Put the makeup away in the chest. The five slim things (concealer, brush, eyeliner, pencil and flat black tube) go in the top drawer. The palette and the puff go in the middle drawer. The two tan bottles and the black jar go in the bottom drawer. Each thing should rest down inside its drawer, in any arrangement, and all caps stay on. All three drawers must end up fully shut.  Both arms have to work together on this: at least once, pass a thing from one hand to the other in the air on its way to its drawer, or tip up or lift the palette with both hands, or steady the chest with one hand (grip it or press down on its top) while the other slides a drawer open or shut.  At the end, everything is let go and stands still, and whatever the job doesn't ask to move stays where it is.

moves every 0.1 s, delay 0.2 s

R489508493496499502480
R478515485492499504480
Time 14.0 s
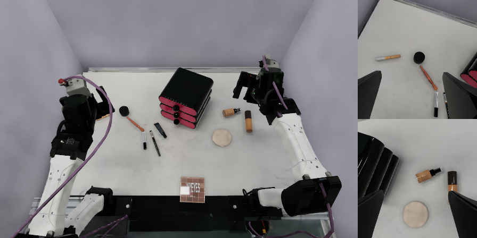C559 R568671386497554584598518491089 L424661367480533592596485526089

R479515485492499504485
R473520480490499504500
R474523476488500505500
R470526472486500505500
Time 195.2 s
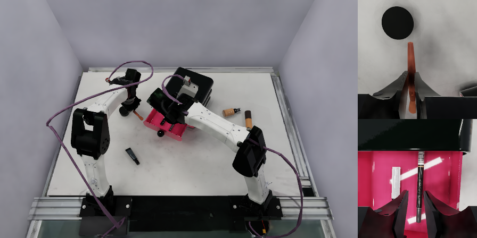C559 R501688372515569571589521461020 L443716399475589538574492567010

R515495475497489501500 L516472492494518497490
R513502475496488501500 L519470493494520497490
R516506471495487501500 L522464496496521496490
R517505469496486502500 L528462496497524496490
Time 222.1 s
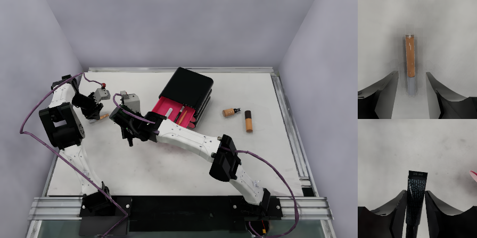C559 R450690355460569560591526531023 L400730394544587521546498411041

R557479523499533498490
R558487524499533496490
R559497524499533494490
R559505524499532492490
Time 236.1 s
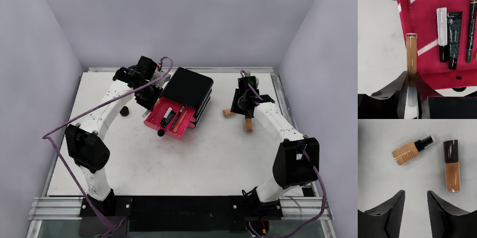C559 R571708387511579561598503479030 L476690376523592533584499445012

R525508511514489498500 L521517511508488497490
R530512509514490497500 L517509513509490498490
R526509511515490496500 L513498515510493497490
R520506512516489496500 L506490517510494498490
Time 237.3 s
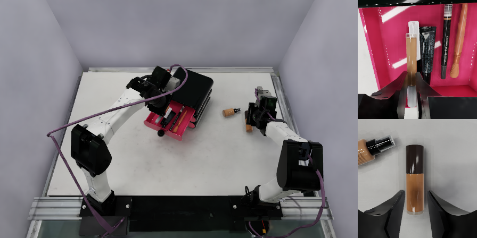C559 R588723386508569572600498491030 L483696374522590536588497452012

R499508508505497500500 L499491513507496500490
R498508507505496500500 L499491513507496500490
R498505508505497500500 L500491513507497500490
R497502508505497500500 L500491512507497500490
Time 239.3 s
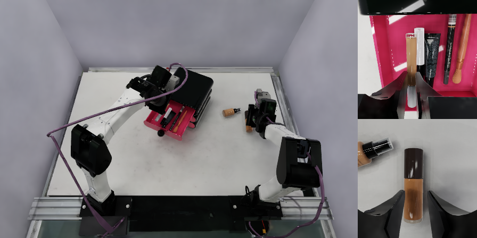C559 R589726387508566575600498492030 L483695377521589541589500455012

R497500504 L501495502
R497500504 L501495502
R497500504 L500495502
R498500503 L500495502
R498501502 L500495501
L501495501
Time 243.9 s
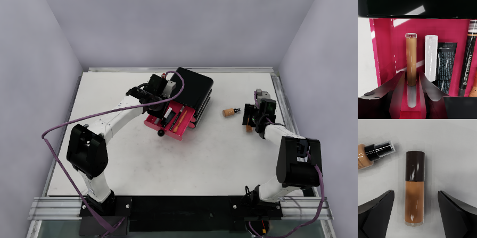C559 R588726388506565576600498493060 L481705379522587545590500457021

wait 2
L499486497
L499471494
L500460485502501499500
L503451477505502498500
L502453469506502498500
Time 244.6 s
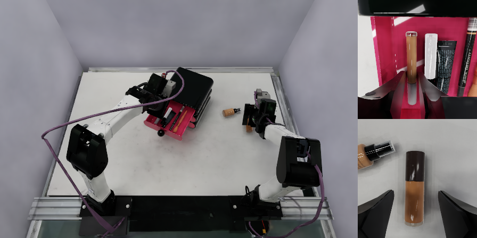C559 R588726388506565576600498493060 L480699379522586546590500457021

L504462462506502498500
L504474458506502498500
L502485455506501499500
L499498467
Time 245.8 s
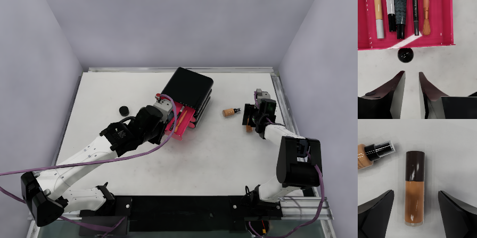C559 R588726388506565576600498493060 L483689345534570563587502451021

L511531494508495495500
L515526509507496496500
L520517527506496495500
L523511540505496496500
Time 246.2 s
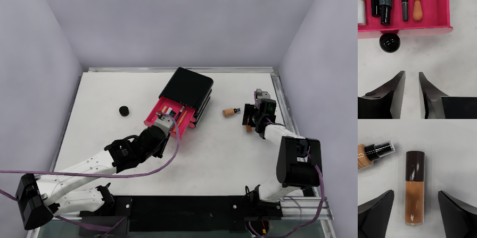C559 R588726388506565576600498493060 L486699340536565567587502451021

L521511545502497499500
L521507544
L526497544502502498500
L531490545503503497500
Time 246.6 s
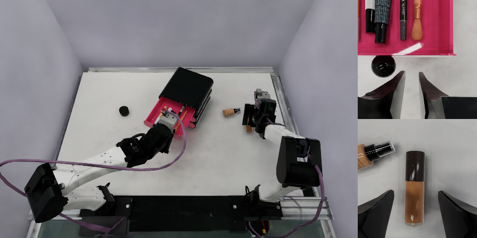C559 R588726388506565576600498493060 L490704351532564570590502457021

L530490546503503497500
L530491547503503498500
L529493546503504498500
L527494543503504498500
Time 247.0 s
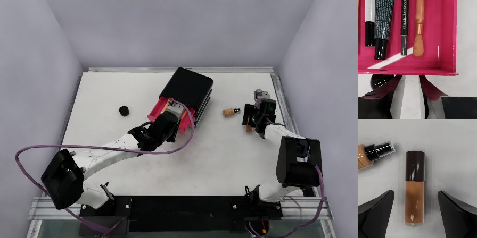C559 R588726388506565576600498493060 L497703365532563570591501458021

L525495539503504498500
L522495533502504498500
L517495524502503499500
L515496521502503499500
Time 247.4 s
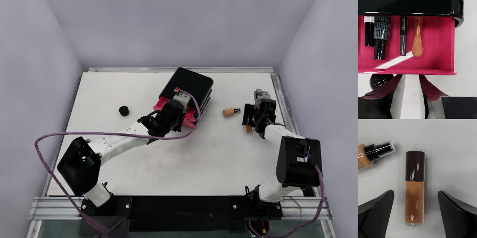C559 R588726388506565576600498493060 L502703374533563571590501457021

L513497519502503499500
L512499520501503499500
L511500520
L511500519
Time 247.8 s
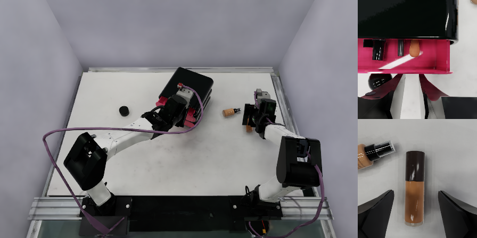C559 R588726388506565576600498493060 L504702377534562571590500457021

L511500518
L510500517
L509500516
L508501513
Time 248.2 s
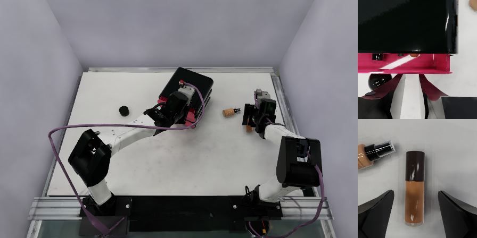C559 R588726388506565576600498493060 L506702380534562571590500457021

L506501511
L505501509
L505501508
L505501508
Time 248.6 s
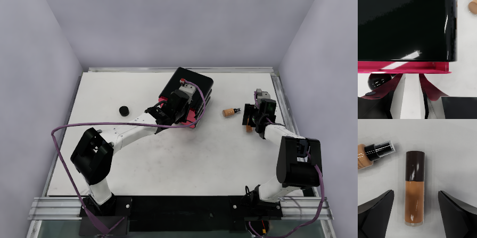C559 R588726388506565576600498493060 L507702382535562571590499456021

L505501508
L505501508
L505501508
L504502507
L502502505
L501501502
L502500501
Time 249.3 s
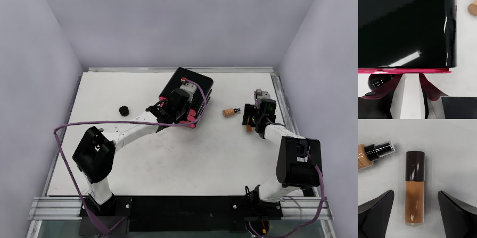C559 R588726388506565576600498493060 L507702383535562570589500455021

L501500501
L501500501
L501500501
L501500502
L501500501
L501500501
L501500501
L501500502
L501500501
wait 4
L502500504
L503500506
L503499505
L502499503
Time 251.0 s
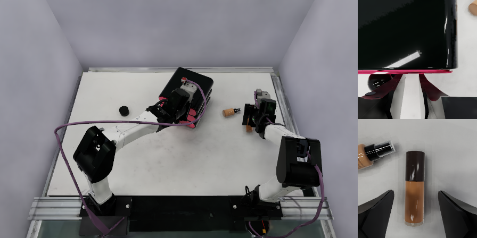C559 R588726388506565576600498493060 L508703384535562570589500455021

L501498502
L501498502
L501498502
L501498502
L501498502
L500498502
L500498501
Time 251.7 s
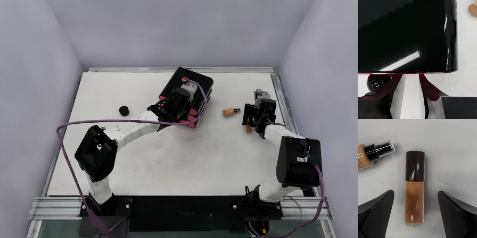C559 R588726388506565576600498493060 L508703384535562570589500455021

L500498501
L500498501
L500498501
L500498501
L500498501
L500498501
L500498501
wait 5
L498497487501501499539
L496494473502502498539
L507496463504507496527
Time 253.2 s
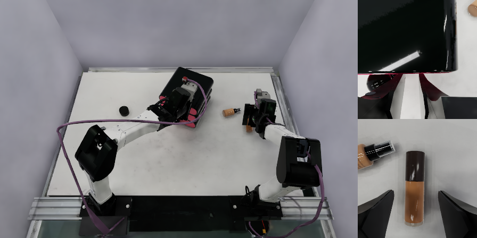C559 R588726388506565576600498493060 L509703384536562570589500454032

L515499456506510494500
L522501460506511493500
L525511462507513493500
L521517466508512492500
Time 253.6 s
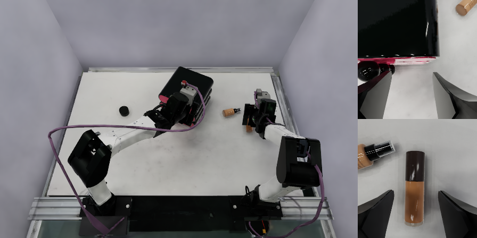C559 R588726388506565576600498493060 L514700375546554570585497447060

L503524474509508493500
L488525483510504493500
L474522493510499494500
L467519498510496494500
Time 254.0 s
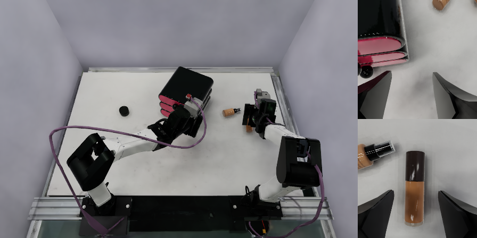C559 R588726388506565576600498493060 L515710369554547570580497441060

L470511502509495494500
L466511502509494495500
L464512502509493496500
L463514501507493498500
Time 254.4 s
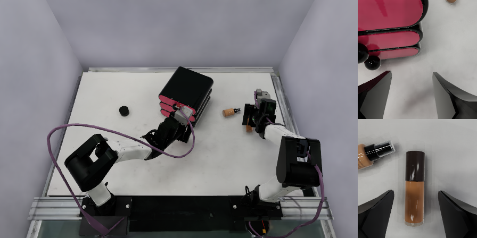C559 R588726388506565576600498493060 L508715371553539575582497444060

L460517502507492499500
L462517503506492499500
L463521502505492500500
L471523499502493502500
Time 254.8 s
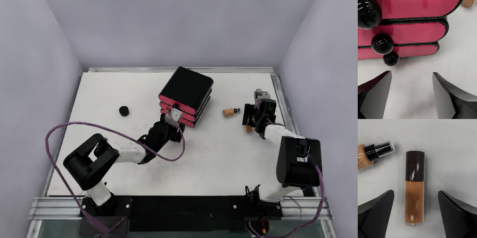C559 R588726388506565576600498493060 L497717374549530582586498450060

L481524499501495502500
L488523499500497502500
L489526499499498503500
L489526498497498503500
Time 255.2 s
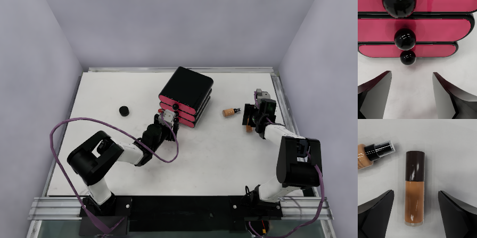C559 R588726388506565576600498493060 L494721377546526585588499453060

L491522497498498503500
L493519496498499502500
L494518497498499502500
L493518498498499502500
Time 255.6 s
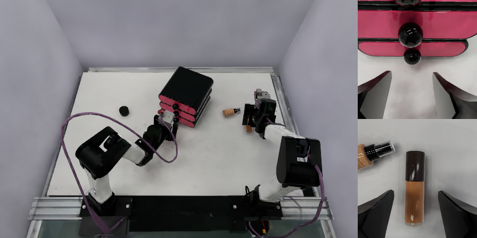C559 R588726388506565576600498493060 L493724379545526586589499454060

L494515498498499502500
L495512496498499502500
L497508495
L498506495
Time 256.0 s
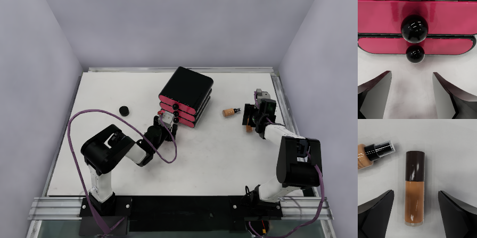C559 R588726388506565576600498493060 L492727380543527586589499455060

L497507495
L497508494
L497508494498500502500
L497508494498500502500
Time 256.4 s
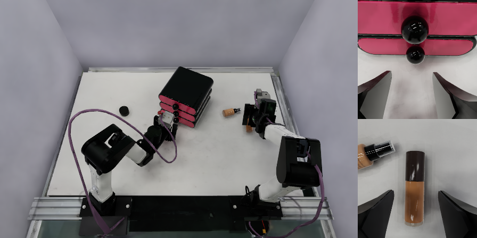C559 R588726388506565576600498493060 L492727380543526586589499455060

L496509493497500502500
L496510493497500502500
L496510493497500503500
L496510493497500503500
L496510493497500503500
L496510493497500502500
L496510493497500502500
L497510493497500502500
L497510493497500502500
L497510493497500502500
L496510493497500502500
L497510493497500502500
L497509493497500502500
L496510493497500502500
L496510493497500502500
L496510493497500502500
L496509493497500502500
L496509494497500502500
L501512502497501502492
L504515508497502502492
L507516513497503502494
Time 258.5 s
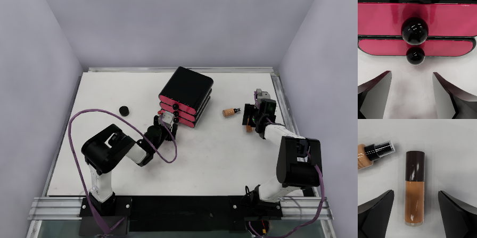C559 R588726388506565576600498493060 L492727380544526586589500455058

L506510511498503501500
L507505510
L507504507
L507506508
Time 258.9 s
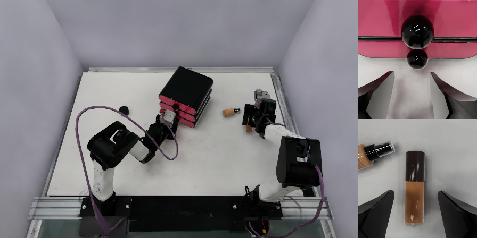C559 R588726388506565576600498493060 L494730384544527586589500454052

L505507507
L504508507
L504508507498501502500
L504509507498501502500
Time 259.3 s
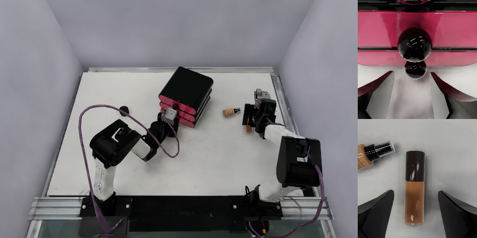C559 R588726388506565576600498493060 L495730387545526586589499454052

L503509504498501502500
L501508501497501502500
L500506499497501502500
L500505499498501502500
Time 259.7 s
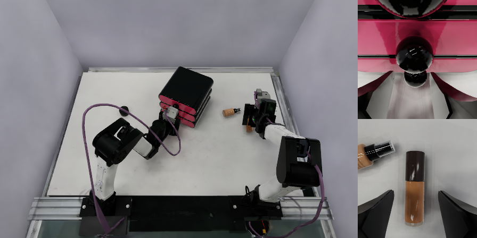C559 R588726388506565576600498493060 L496731389544526586589500454052

L500504500
L501503500
L500503500
L501503500
L500504499
L500504499
L500504499
L500504499
L500504499
L500504499
L500503500
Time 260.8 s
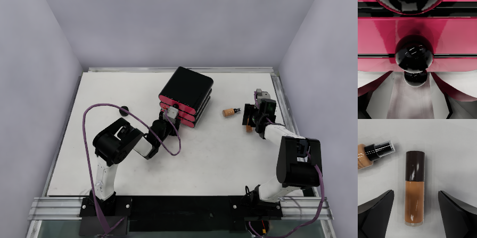C559 R588726388506565576600498493060 L496732389544527585589500454052

hold
hold
hold
hold
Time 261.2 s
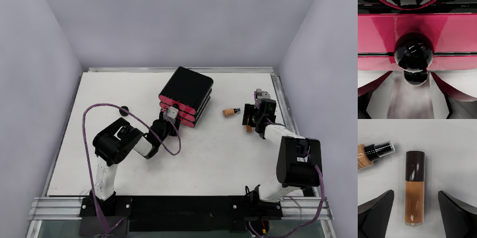C559 R588726388506565576600498493060 L496733389545529585588500453052

L501500500500500500495
L501500500500500500495
L501500500500500500495
L500500499500500500495
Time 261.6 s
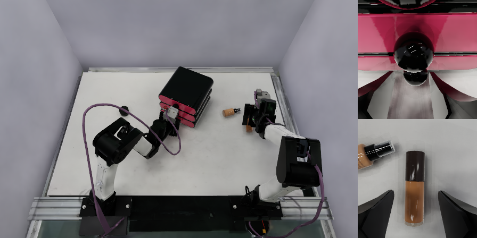C559 R588726388506565576600498493060 L496733389545529585588500453047

L500500499500500500495
L500500499500500500495
L500500499500500500495
L500500499500500500495
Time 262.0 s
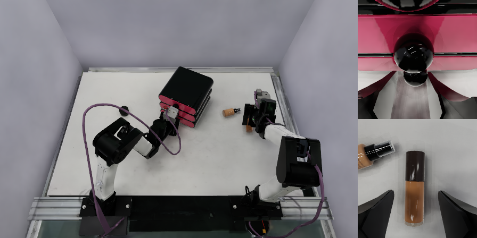C559 R588726388506565576600498493060 L496733389545529585588500453041

L500500499500500500495
L500500499500500500495
L500500500500500500495
L499500500500500500495
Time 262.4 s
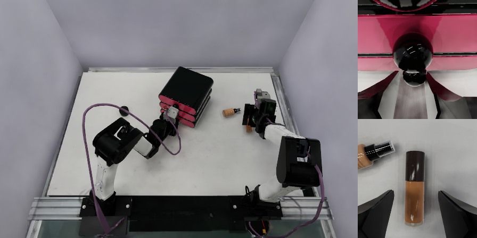C559 R588726388506565576600498493060 L497733388546529584588500452035

L499500500500499500495
L498500500500499500495
L498500501500498500495
L497500501500498500495
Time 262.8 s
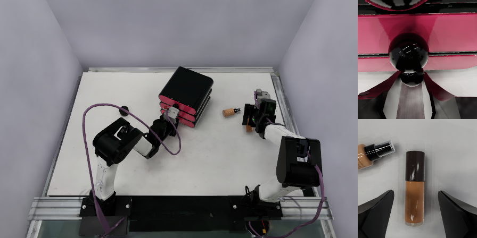C559 R588726388506565576600498493060 L497733388547529583587500451029

L497500501500498500495
L497500501500498500495
L491500490497498502508
L486501479493498504500
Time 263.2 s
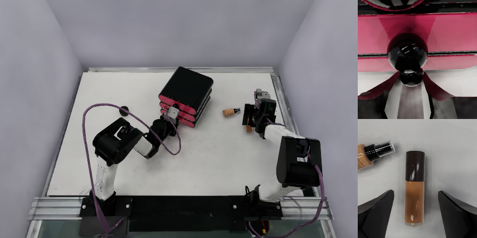C559 R588726388506565576600498493060 L497733388547529583587500451028

L479502466489498506500
L474502455486498508500
L479502465489497506500
L480502466489497505500
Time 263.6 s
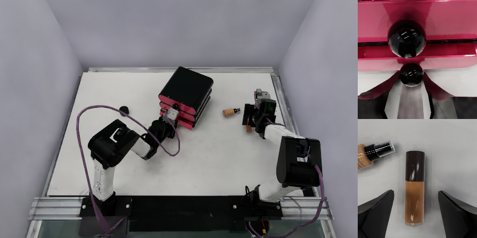C559 R588726388506565576600498493060 L494733381546537581587501450028

L480502466489496504500
L477502459488496505500
L475502457487496506500
L481502469491496504500
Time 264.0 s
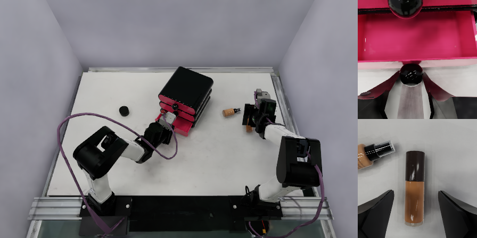C559 R588726388506565576600498493060 L488733372543548576587501450028

L483503472492497504500
L485502475493497503500
L485502473493497503500
L488502478494497502500
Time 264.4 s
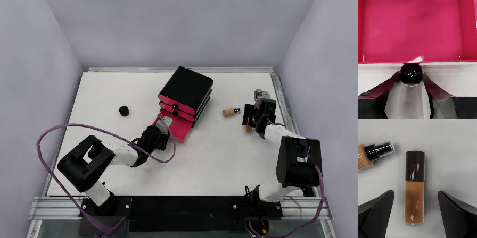C559 R588726388506565576600498493060 L484733364540557572587501451028

L489502481495497502500
L491502483496498501500
L491502483496498501500
L491502483496498501500
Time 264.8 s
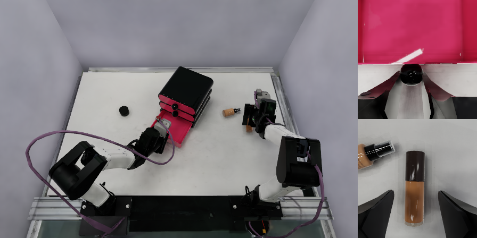C559 R588726388506565576600498493060 L482733360538561570588501452028

L491502484496498501500
L492502484496498501500
L492502484497498501500
L494502487
